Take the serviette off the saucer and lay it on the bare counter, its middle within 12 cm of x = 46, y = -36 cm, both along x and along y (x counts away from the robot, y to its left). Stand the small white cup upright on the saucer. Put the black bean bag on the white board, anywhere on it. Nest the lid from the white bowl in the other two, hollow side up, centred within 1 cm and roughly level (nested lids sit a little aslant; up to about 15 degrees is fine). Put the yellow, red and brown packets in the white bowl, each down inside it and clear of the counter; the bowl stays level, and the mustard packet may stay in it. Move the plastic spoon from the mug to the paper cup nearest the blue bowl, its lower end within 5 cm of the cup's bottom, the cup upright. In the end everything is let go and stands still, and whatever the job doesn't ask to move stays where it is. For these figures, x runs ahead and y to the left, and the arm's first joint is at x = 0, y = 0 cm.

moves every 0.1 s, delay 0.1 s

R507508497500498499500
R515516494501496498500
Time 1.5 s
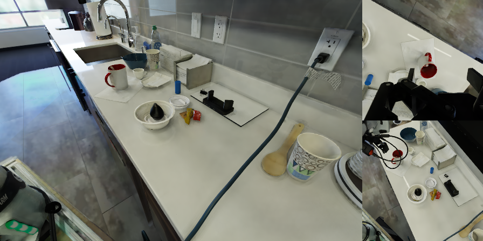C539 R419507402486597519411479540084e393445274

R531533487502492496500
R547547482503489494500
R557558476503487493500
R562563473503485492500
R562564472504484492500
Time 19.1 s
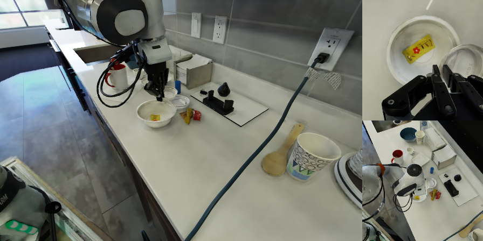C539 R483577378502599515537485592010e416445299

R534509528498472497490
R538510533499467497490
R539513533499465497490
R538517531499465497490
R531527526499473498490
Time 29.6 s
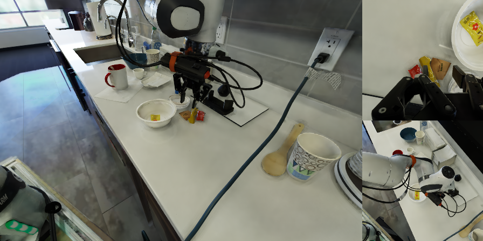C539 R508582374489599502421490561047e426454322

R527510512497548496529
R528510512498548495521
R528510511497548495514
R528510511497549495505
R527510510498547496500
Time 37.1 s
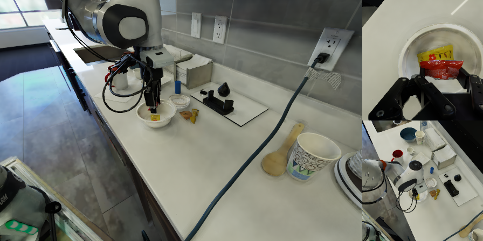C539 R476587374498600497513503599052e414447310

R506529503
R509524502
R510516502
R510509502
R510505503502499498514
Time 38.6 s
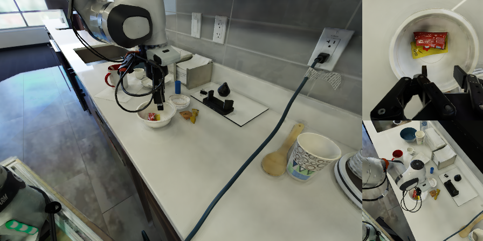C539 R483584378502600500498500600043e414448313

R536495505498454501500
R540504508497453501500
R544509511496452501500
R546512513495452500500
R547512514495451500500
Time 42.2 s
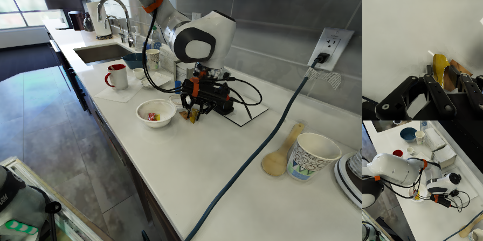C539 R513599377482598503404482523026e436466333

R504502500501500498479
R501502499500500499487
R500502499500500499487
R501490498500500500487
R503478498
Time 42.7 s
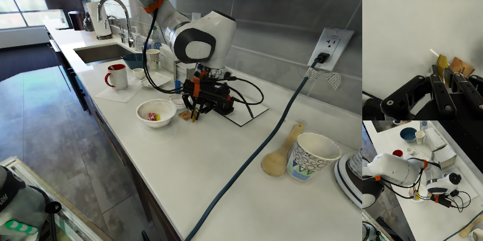C539 R514599378484599504404483523013e436466333

R499458497
R494438495
R483437493
R472444492
R472462491497502502490
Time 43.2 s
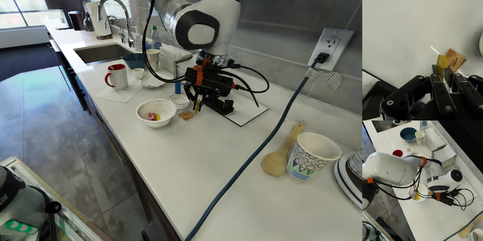C539 R516588379486599506404485522013e434462329

R475479489497502502490
R481489488496502502490
R486493488496502502490
R489493489496502501490
R491492490496502501490
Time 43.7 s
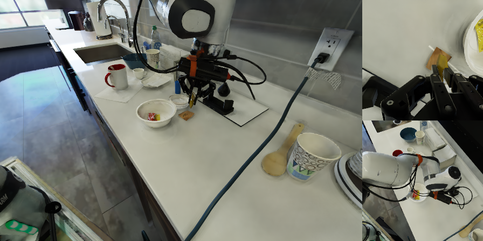C539 R511583379485599506404484522013e430457324

R491491493497501501490
R493492495
R496495497
R498498498
hold
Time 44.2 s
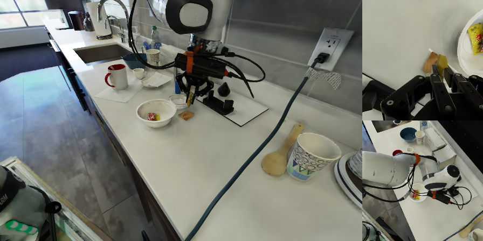C539 R509580376484599504404484523013e429456323

R501502501
R501502501
R502501502
R502501502
R502501501
R502501501
R502501501
R502501501
R489501499500501498490
R476500496499501496490
R452498491498503492490
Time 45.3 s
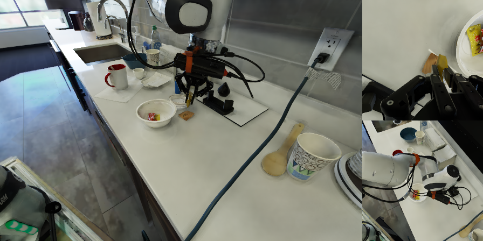C539 R508580376484599503404484524013e427455321

R433495488499504488490
R424497486500505487490
R422501485502505487490
R439514486504504491490
R456526488505502495490
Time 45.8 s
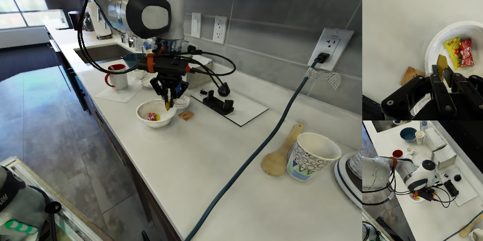C539 R488582373498600495404499528013e418448312

R476531492505501498490
R490532496503501498490
R497526501503502499490
R500522504503501499490
R502515504
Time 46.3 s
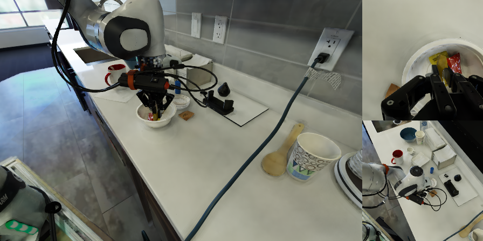C539 R479592370500600497405501530013e417447310

R502510503
R502505503503499499515
R502503503503499499515
R502502503503499500515
R502502503503499500508
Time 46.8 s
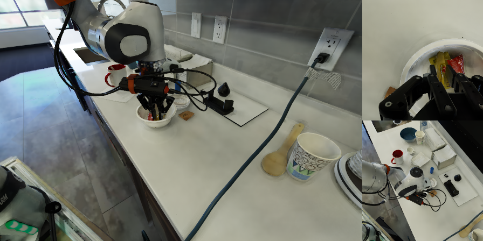C539 R479594370501600497405501530024e417448313

R502490502
R502478500
R513463505501505500527
R523450510500511500527
R543461517499524501525
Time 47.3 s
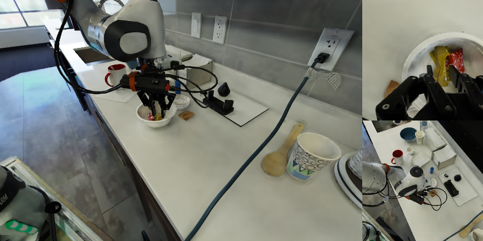C539 R481590372501600501405501531034e417448312

R559478522499534501517
R568498525498539501509
R572515527496540502500
R561522525495534502500
R551522523494528502500
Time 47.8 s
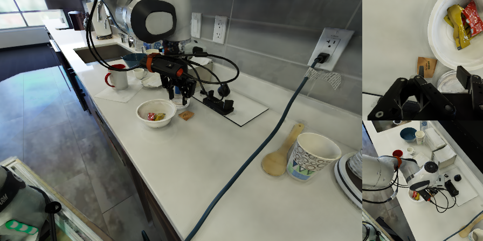C539 R501583380502600504424499565055e421451317

R532515516495518502500
R518507511496511502500
R508501506497506502500
R503497503498505502500
R501496501498504502500
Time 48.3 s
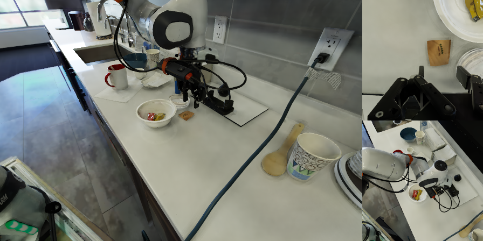C539 R511589385503600501436501577055e426458329

R500496500498504502500
R501497500499503502500
R501498499
R502500498
R501501498
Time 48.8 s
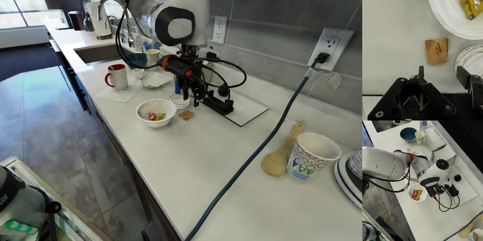C539 R511587385500600500439500579055e426458329

hold
hold
hold
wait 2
R494505496502494502500
R487511490504488504500
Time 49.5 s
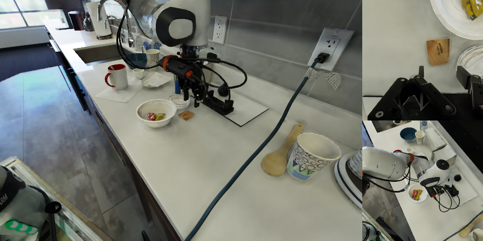C539 R511588384500600499439501579055e427459329

R485520489505487504500
R485527489505489504500
R489528494504492502500
R494528498504495500500
R497524501503496498500
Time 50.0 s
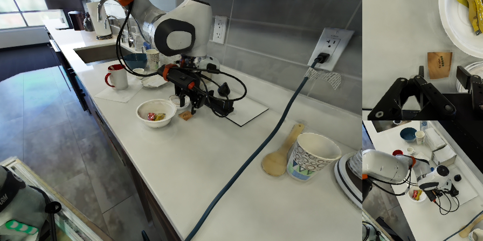C539 R507594381494600502432495573055e429460329

R498519501503497498500
R499514501502497498500
R499509501503497498500
R500505501503497498500
R501503500503497498500
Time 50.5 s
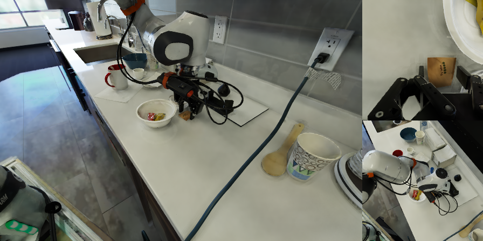C539 R506600382494600502431495572055e430462332

R501502500503498498460
R501502500503498498460
R500501500502498498460
R499501499502498499460
R498501499501498499460
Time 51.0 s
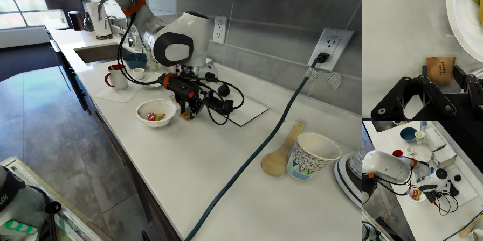C539 R507600382495600503430494572045e431462332

R497501498501499499460
R498489498
R498476497
R494454495
R489434492
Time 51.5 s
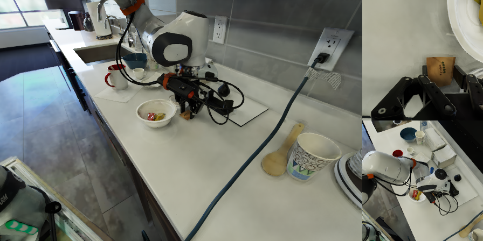C539 R507599383497600505429494571045e430461330

R478435488
R468444486498502502490
R470464487498502503490
R477480488497502503490
R486490489497502502490
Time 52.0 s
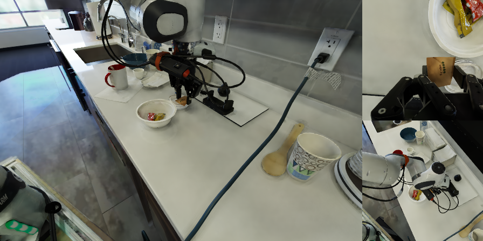C539 R503582382497600507428493569045e424453319

R492494490496502502490
R495494492496502501490
R496493494496502501490
R497493496497502501490
R497493498
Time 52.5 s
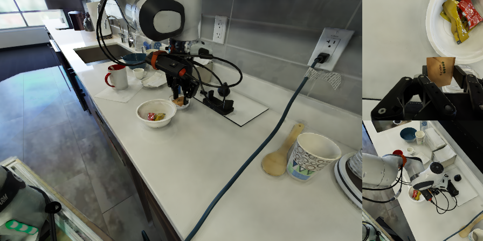C539 R500581380496600505429494570045e422451317

R499495499
R501498500
R501500500
hold
R501501501
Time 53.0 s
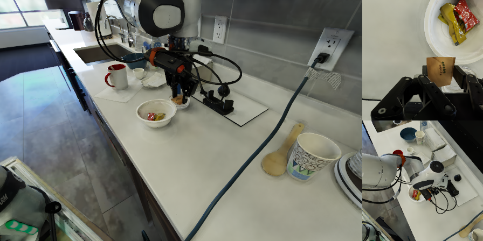C539 R500580379496600504430494571045e421450316

R501501501
R501501501
R501501501
R501501501
R501501501
R501501501
R487500499499502499490
R472499496498504498490
R452500493497507497490
R436500490497509496490
R441511490500508496490
R450523491502506496490
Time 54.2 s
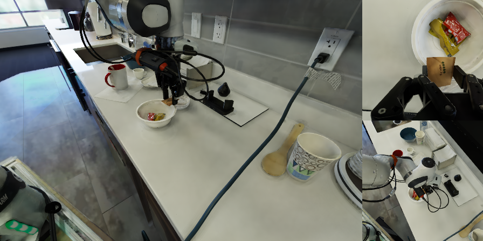C539 R489581378498600497434501575045e418449314

R469530492504503498490
R483533494503502498490
R493528497503501499490
R498523501503502499490
R500516503503501499490
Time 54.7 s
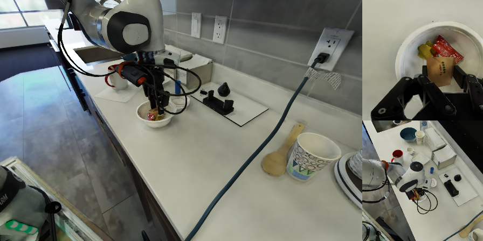C539 R478590375500600497437503577045e416448312

R501511504503500499490
R500506504503500499514
R500504504503500500512
R500503503503500500512
R500503503503500500507
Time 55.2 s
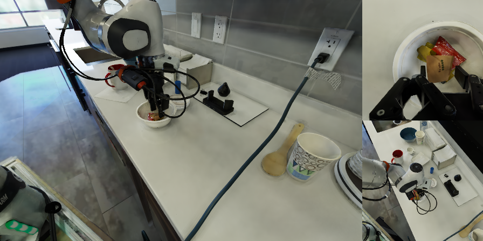C539 R478592375500600496437503578053e417449314

R501489502
R501475501
R500456516502506500475
R499439530501513500475
R496445554500526501477
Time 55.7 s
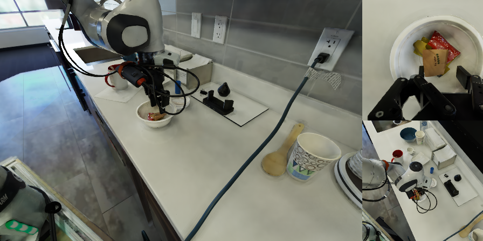C539 R479588379501600500440501580050e416448313

R494459574499535501486
R493477587497541501495
R494492594496544501500
R498502598495545501500
R501505600495545501500
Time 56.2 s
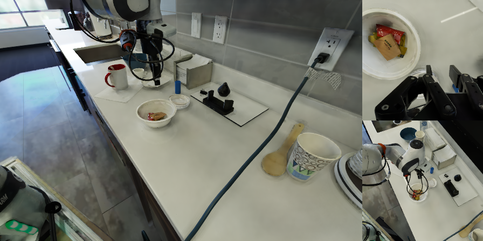C539 R476573406501600503479497598032e414450319

R503505601495546501500
R503503602496546501500
R503501599496544501500
R503500596496543501500
R503500579496535500500
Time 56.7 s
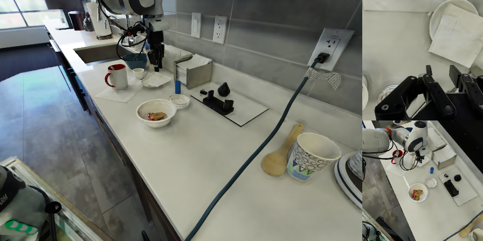C539 R474573442499600503535498594032e415465343

R504501564496528500500
R506501540496518500500
R507500522496511500500
R507498509497506500500
R505496503497504500500
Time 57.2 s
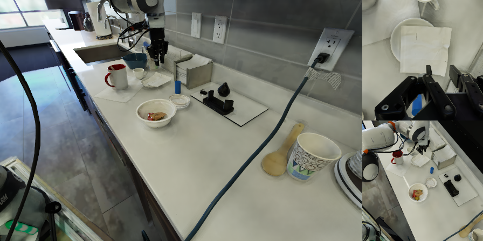C539 R474574461499600501558499581032e418482356

R503495500497503500500
R501495498497503500500
R500496499498502500500
hold
hold
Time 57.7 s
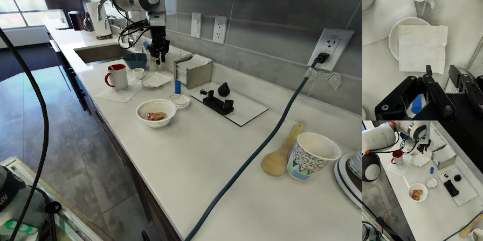C539 R475573461499600500560501580032e418484358

hold
hold
hold
hold
hold
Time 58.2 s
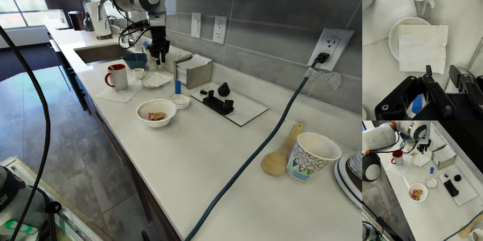C539 R475573461499600499560501580032e419485358

R501512504498499501500
R503525510496499503500
R505538514494499504500
R509548518494498505500
R509548516497499503500
R509544514
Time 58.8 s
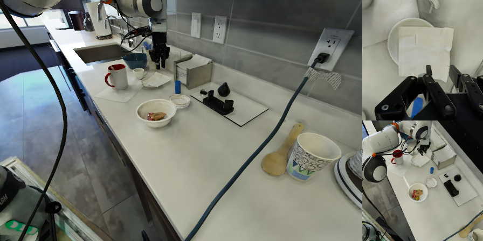C539 R475583463496600492559509580032e422495362

R506532510e514535506
R503520508
R502508508
R503501508503500501500
R504499507503501501468
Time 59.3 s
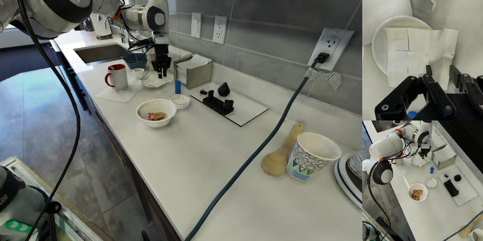C539 R475594464496599489558511580032e425507365

R504499506502501502468
R504499504502501502470
R503499503502501502479e506503499
R503498501501500501487
R501497501
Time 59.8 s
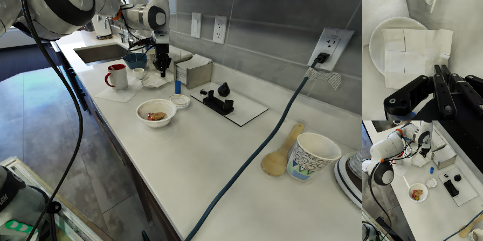C539 R476593465495599491559510580002e426507365

R499484500502500500500
R498472497
R496445493504500499500
R493423487505500498500
R497412468505500497500
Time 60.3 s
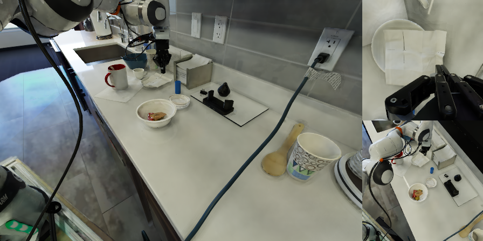C539 R476586467496600494559507580001e425503363

R502411451505500497500
R514435426503499498500
R522461407
R528486395500497500500
R529501390500496501500
